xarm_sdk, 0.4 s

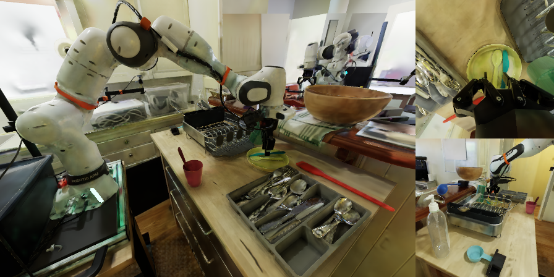R 689 -252 63, 5 1 -100, 58 81 3, 45. Camera 182 -650 426, 42 79 -44, 87 -49 -5
arm.set_servo_cartesian([689.2, -252.5, 62.6, 178.0, 1.8, 144.3])
arm.set_gripper_position(452)

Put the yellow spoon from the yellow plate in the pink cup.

arm.set_servo_cartesian([695.6, -253.3, 50.1, 180.0, 2.9, 145.9])
